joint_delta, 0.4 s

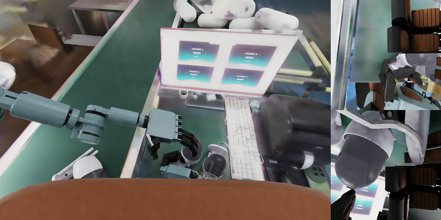R joints 101 -85 30 76 -114 15 -141, 309 -47 38, 90 -34 -28, -37 -93 -6, 8, tips -68 -90 84, -78 -120 115, -53 -125 110, -14 -81 61, 5 -91 52. L joints -154 -79 -147 -80 -46 -25 -17, 301 1 146, -12 20 -97, 30 -92 -23, 124, tips -79 56 118, -108 193 102, -84 207 97, -12 82 61, 8 91 52. Torso joints 105. Base. Camera 62 3 689, 62 2 -79, 1 -100 -1

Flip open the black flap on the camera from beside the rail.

R500500500500500500500492t500500501i500499500m500500500r500500501l500500501 L506500489512537499469500t500500500i500499500m500499501r500500500l500500500 B500500500
